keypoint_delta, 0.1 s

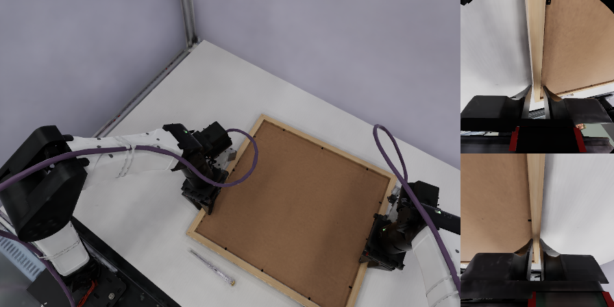R 325 731 94, 3 100 4, 86 -1 -51, 15. L -63 734 223, 23 97 -10, 84 -25 -48, 28. Camera 756, 0 89 45, 100 0 0

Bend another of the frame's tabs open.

R499522497510501481483500497 L515482494488510515466501527
